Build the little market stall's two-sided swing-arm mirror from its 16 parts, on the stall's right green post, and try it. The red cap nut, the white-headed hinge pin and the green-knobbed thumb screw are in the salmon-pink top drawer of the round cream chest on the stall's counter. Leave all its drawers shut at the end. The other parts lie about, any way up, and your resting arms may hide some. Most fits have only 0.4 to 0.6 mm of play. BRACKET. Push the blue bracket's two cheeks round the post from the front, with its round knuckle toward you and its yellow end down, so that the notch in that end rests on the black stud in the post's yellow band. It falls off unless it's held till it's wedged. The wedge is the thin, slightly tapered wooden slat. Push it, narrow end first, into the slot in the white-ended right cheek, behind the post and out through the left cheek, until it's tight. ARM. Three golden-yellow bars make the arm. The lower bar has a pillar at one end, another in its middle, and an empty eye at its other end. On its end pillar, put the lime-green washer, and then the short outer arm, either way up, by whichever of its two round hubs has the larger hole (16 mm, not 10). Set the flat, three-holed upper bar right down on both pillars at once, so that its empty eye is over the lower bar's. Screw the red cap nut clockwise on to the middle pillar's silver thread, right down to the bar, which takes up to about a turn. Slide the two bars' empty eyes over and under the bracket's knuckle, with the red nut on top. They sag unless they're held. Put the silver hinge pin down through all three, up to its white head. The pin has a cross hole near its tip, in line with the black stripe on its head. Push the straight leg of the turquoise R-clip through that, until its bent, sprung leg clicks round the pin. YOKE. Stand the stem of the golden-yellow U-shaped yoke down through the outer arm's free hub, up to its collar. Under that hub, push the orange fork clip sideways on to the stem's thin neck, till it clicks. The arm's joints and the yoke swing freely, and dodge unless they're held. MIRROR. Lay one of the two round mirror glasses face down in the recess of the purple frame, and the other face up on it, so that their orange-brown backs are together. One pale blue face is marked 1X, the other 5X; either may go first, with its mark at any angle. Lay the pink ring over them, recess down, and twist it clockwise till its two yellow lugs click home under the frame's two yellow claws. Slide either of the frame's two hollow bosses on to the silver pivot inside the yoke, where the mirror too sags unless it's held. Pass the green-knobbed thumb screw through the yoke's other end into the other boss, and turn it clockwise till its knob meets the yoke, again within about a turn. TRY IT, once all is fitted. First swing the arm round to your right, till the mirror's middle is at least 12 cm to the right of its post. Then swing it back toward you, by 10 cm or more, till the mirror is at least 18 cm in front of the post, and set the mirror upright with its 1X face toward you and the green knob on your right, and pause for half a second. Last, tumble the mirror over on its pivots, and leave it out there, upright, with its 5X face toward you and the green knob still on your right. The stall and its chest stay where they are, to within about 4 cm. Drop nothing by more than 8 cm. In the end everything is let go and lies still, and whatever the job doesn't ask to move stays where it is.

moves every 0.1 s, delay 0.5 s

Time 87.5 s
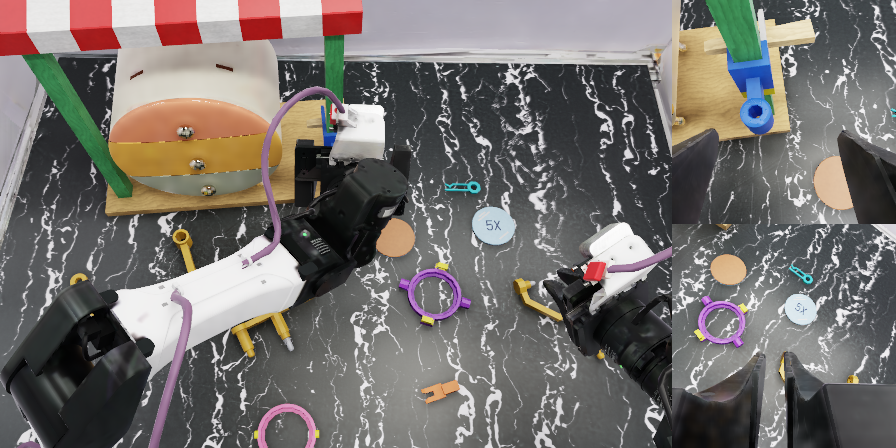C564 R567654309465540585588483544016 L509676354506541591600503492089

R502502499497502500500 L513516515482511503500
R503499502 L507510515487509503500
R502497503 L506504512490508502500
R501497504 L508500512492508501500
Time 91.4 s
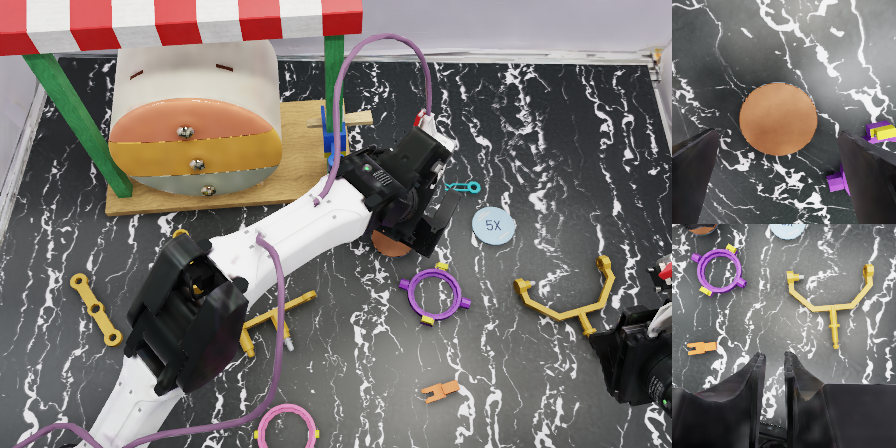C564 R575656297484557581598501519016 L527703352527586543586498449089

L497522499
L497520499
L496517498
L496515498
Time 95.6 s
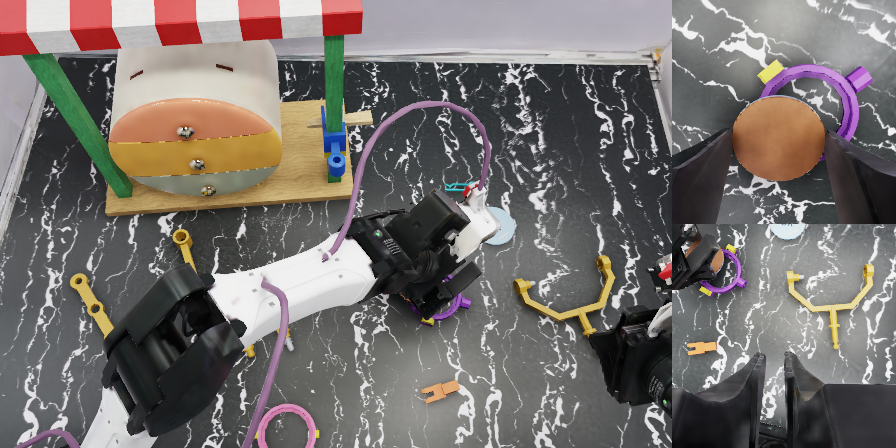C564 R575656297484557581598501519016 L538706328550582529552499415068

L511490494500504495490
L510490494499504496490
L510491493499504496490
L509491495499503496490
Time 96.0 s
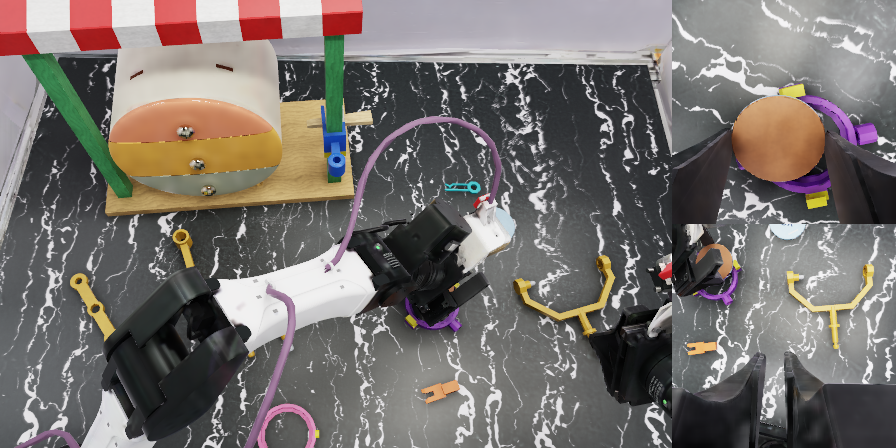C564 R575656297484557581598501519016 L540706329555577531549501413068

L507491496500502497490
L505492498
L504492499
L504492500
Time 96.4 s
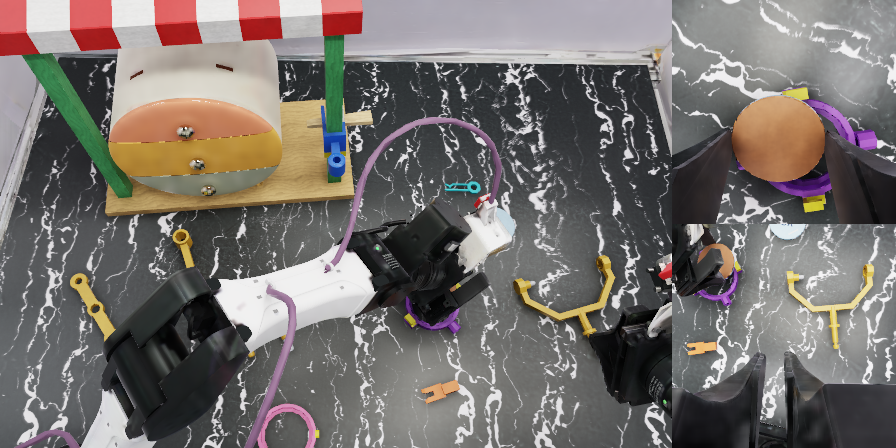C564 R575656297484557581598501519016 L541706329556577531548500412068

L504492500
L503492500
L502493502
L501493504
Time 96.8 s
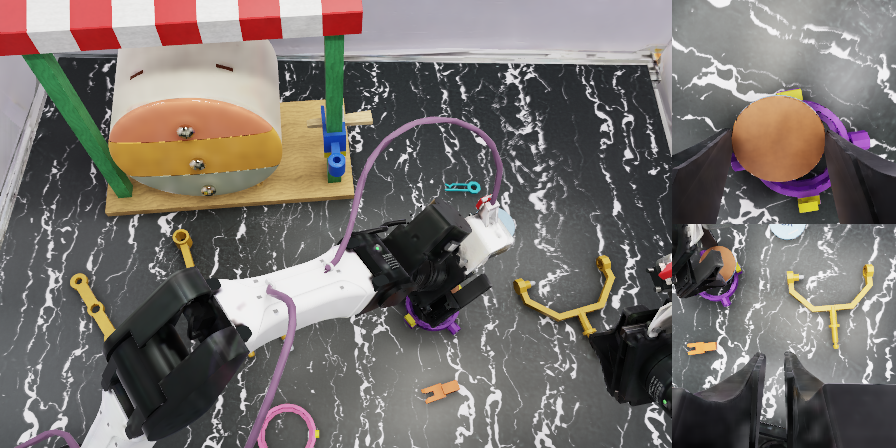C564 R575656297484557581598501519016 L542706328558576529546498411068

L500494504
L500495504
L500497504
L500498504
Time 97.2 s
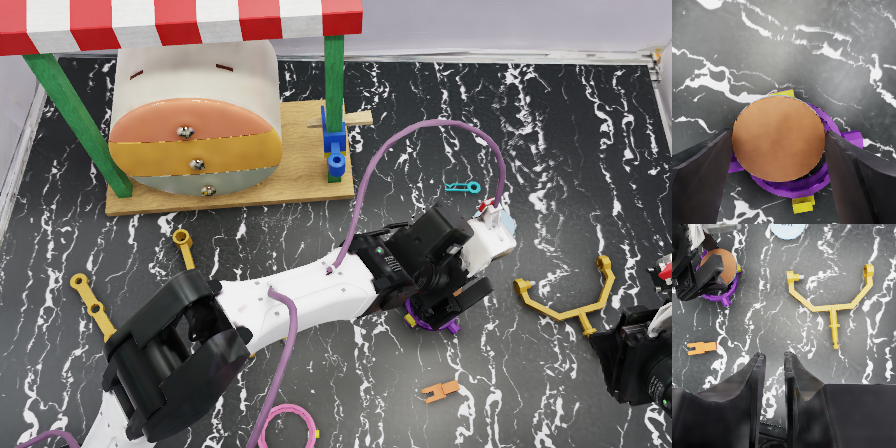C564 R575656297484557581598501519016 L543706327558576528545498411068

L500498503
L500498503
L500499503
L500499502
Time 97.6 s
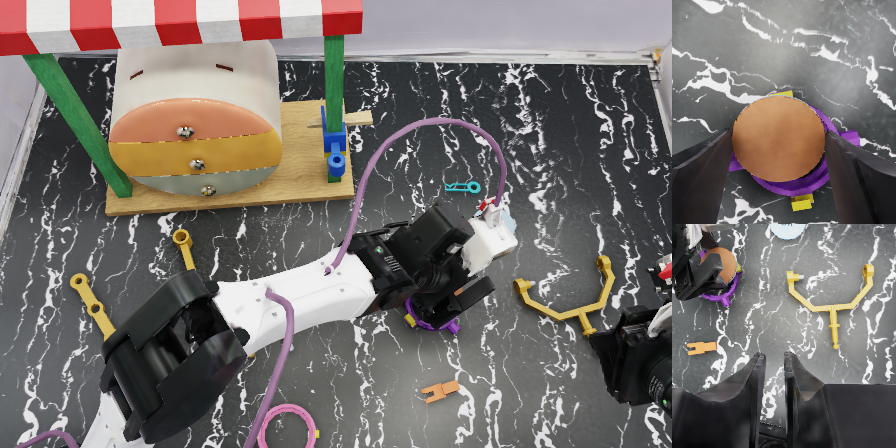C564 R575656297484557581598501519016 L543704327559576528545498411068

hold
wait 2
L498497500500506499490
L497494499500511499490
L497492496501517499490
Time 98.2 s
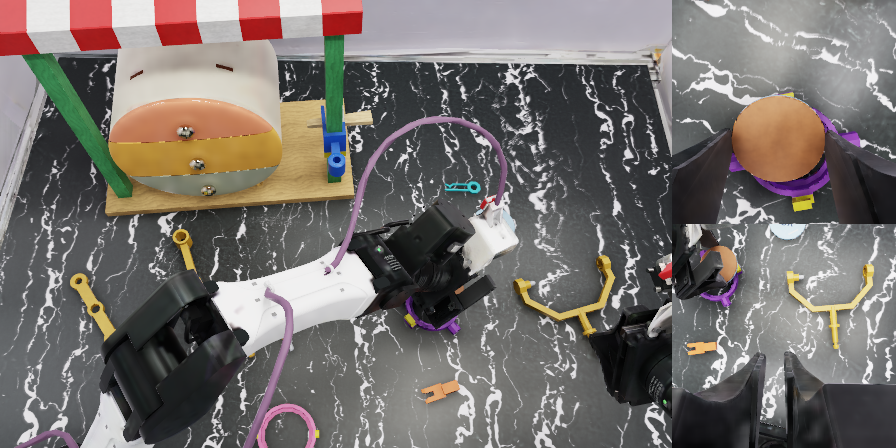C564 R575656297484557581598501519016 L543704328559575529546499411068

L496491494500521499490
L495494492500523499490
L496498490499524500490
L496502488499525500490
L496503487499526500490
L495506486498526500490
L494508485498526501490
